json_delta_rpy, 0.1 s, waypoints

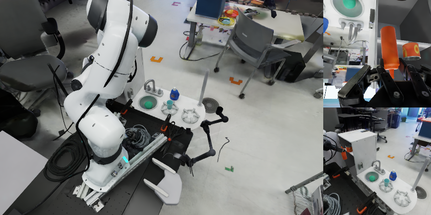R 403 323 329, 76 18 -62, -25 97 -3, 35. Camera -208 -369 1154, 55 29 -78, 47 -88 0

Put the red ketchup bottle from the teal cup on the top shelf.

{"arm": {"position": {"x": 14.7, "y": 53.3, "z": -2.0}, "rotation": {"roll": 2.0, "pitch": -1.3, "yaw": 9.3}, "grip": 0.00}}
